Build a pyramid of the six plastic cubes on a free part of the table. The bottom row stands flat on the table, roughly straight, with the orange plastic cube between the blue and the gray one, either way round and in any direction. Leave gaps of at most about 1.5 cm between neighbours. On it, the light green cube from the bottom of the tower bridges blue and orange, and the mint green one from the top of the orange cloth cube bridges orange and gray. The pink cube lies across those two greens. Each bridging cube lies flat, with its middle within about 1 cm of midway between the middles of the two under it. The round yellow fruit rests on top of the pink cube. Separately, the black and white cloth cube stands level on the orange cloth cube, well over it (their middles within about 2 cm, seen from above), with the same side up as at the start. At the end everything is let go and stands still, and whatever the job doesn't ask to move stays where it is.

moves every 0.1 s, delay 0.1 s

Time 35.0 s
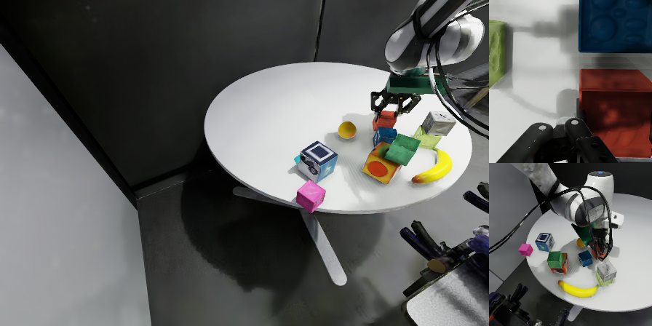C546 R614625405500600499404500527048e621479322

R497506493
R497507494
R497506495
R497507497
R497508499
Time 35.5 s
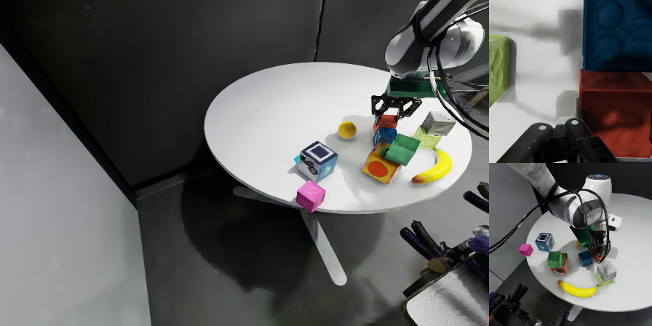C546 R614627402500600498404501527048e621479321

R497508500
R497508502503500500490
R497508503503500500490
R497507503503500501490
R497507504
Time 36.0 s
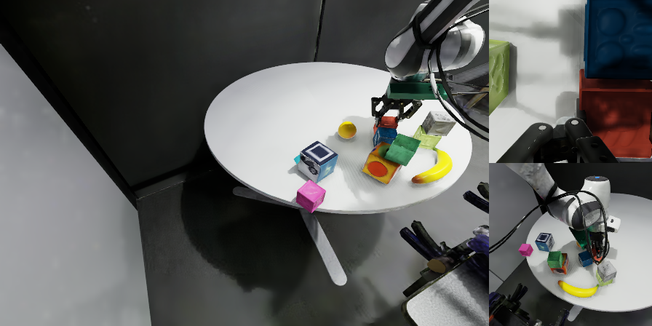C546 R614627401501600498404501527048e621479321

R498507504
R497507504
R498506503
R498505502
R499503501
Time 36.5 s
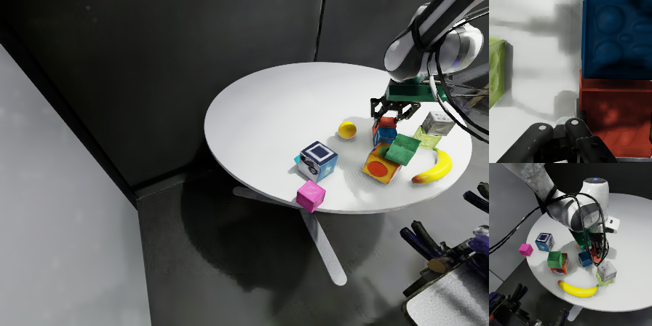C546 R613629402500600500404500527048e621479322

hold
hold
hold
hold
hold
hold
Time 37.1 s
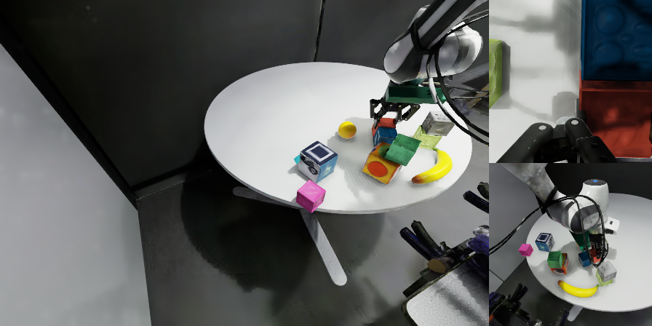C546 R613629402500600500404500527048e621480322

hold
hold
R499499500500500500540
R499499500500500500540
R499499500500499500540
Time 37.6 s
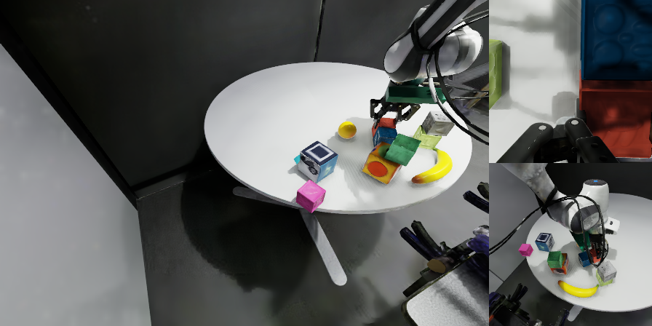C546 R613629402500600500404500528056e621480322

R500499501500499500532
R500499501500499500524
R501499501500500500515
R501499500500500500506
hold
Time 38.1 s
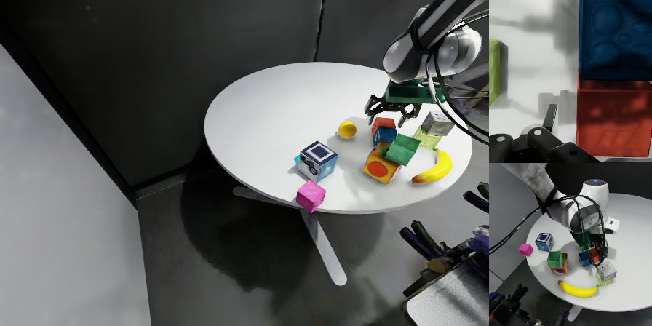C546 R613629402500600500404499527088e621479322

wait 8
R500492499
R500483499
R500468499
R501457496
R506443491498498499500
R510434487498497498500
